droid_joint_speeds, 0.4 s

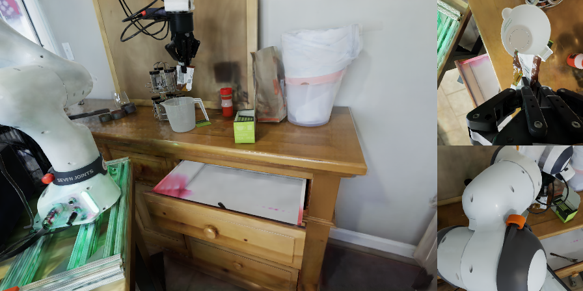R joints -26 -38 39 -140 32 105 59, 362 173 253, -3 17 -98, 88 48 5, 11. Camera 220 -598 344, 26 85 -46, 94 -33 -9

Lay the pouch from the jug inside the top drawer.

[-0.14, 0.07, -0.33, -0.43, 0.02, 0.60, -0.82, 0.89]
